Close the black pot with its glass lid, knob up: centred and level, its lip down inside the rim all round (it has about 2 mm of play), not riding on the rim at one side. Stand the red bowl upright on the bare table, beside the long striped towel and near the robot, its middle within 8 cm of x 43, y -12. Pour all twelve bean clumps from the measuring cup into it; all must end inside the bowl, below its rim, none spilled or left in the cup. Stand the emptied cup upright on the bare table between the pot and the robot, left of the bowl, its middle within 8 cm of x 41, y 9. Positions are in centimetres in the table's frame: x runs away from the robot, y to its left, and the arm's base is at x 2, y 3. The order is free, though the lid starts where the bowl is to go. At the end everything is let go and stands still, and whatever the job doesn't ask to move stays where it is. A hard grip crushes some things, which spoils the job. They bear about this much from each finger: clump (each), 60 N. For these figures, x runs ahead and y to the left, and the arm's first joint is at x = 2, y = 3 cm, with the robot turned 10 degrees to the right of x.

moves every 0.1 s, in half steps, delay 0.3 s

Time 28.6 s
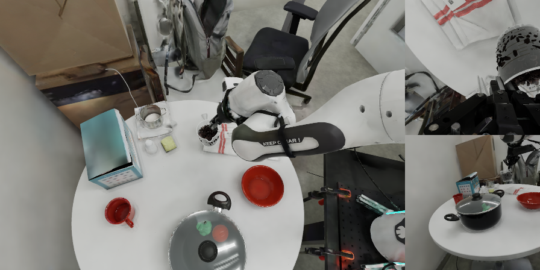C562 R510671354472593523442502419005e603550279

R636494399488526442496
R631490402488526442496
R623494405489524445496
R616498411490524447496
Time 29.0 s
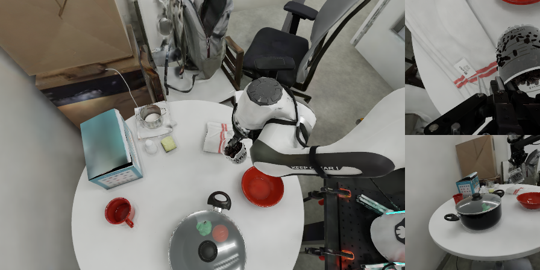C562 R533671337505599515435515426004e609542269

R605510420492520452496
R596520427493518457496
R582530435493516461496
R574540440494516464496
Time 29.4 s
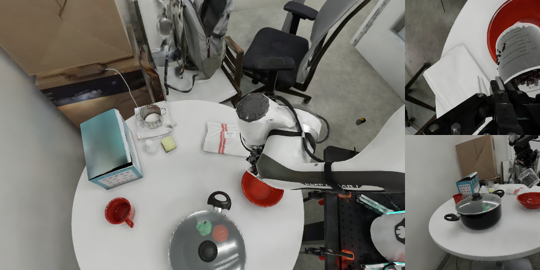C562 R554673321536593505433529432004e612540265

R563546445496514466496
R554550446495514468496
R529538462498512478496
R504524478500508487496
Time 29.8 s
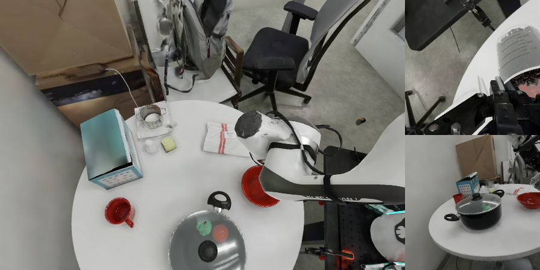C562 R570677311554584497435540435004e610541264

R486512491500506494496
R477502493501506498496
R474500495500506500496
R472500494
